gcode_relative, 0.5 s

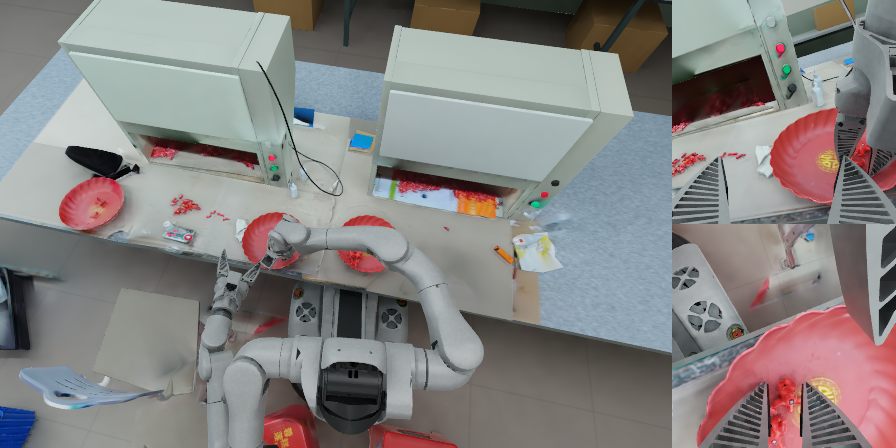R 432 287 32, 19 20 -96, 45 85 27, 33. L 361 391 147, 92 3 -38, -10 -95 -30, 119. Camera -118 33 1321, 48 3 -88, 8 -100 0

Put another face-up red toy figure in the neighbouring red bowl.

T1 G91 G1 X0.2 Y-43.2 Z49.3 A-0.5 B1.0 C-1.4 S35.0
